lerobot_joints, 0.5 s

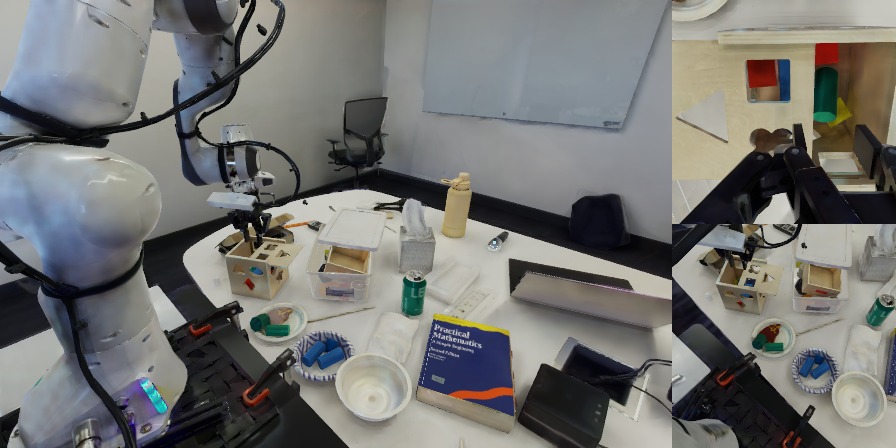R joints 23 32 14 -126 -21 156 26, 419 349 167, 1 -1 -100, -47 88 -1, 40. Camera -16 -470 649, 63 65 -44, 71 -70 -2
{"j1.pos": 23.5, "j2.pos": 31.6, "j3.pos": 14.2, "j4.pos": -126.4, "j5.pos": -21.0, "j6.pos": 156.4, "j7.pos": 25.7, "grip.pos": 46}

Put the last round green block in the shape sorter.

{"j1.pos": 21.1, "j2.pos": 22.3, "j3.pos": 10.9, "j4.pos": -141.9, "j5.pos": -15.6, "j6.pos": 163.5, "j7.pos": 39.0, "grip.pos": 45}
